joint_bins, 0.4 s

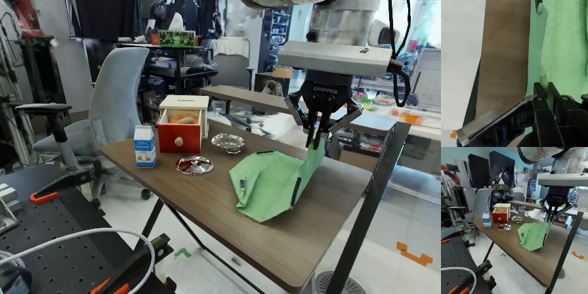R joints -13 36 -3 -98 6 137 -33, 664 -177 132, 6 4 -100, -23 97 2, 9. Camera 237 -343 302, 66 63 -41, 71 -71 4

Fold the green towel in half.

128 128 128 128 128 128 128 0
